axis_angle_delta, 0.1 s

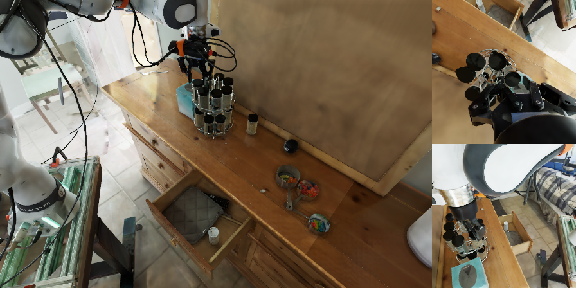R 565 299 234, -3 -2 -100, -89 46 2, 54. Camera 465 -495 736, 15 66 -74, 98 -22 0

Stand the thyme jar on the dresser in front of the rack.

position: 0.2 -0.3 -0.4; rotation: 0.40 -0.92 0.00 1.7; gripper: 5.4
